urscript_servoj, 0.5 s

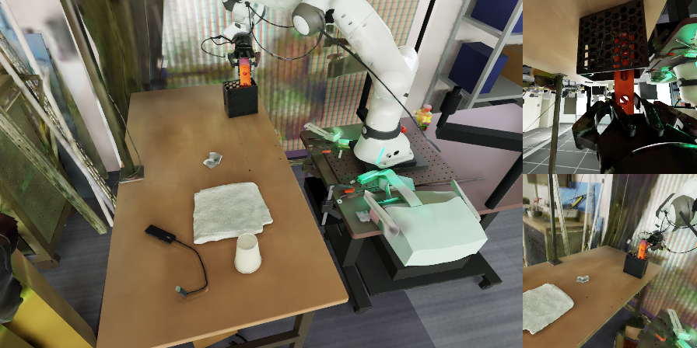R joints -37 50 -30 -70 55 57 -148, 446 -352 182, 10 88 -46, -99 12 0, 42. Camera 599 866 764, -13 -72 -69, -98 18 0
servoj([-0.6480, 0.8813, -0.5275, -1.2136, 0.9541, 1.0028, -2.5854])
rq_move(134)

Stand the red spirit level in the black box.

servoj([-0.6495, 0.8734, -0.5241, -1.2209, 0.9525, 1.0061, -2.5841])
rq_move(233)
